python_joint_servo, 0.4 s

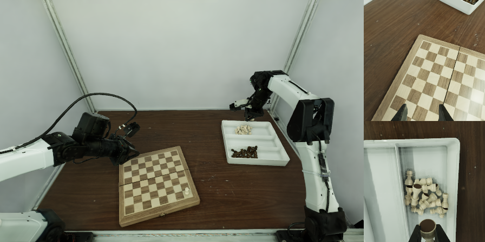R joints 6 136 135 -77 -8 -77, 499 -321 123, 18 16 -97, 98 -11 17, 17. L joints -34 64 43 -21 13 13, 252 184 166, 47 -59 -66, -79 -61 -2, 34. Camera -177 6 656, 78 0 -63, -1 -100 -1
right.servo_j([0.107, 2.376, 2.358, -1.350, -0.146, -1.352])
right.gripper.move(0.017)
left.servo_j([-0.590, 1.112, 0.747, -0.375, 0.229, 0.235])
left.gripper.move(0.034)

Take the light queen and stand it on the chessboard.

right.servo_j([0.191, 2.217, 2.109, -1.349, -0.236, -0.896])
right.gripper.move(0.002)
left.servo_j([-0.951, 1.188, 0.677, -0.119, -0.244, -0.081])
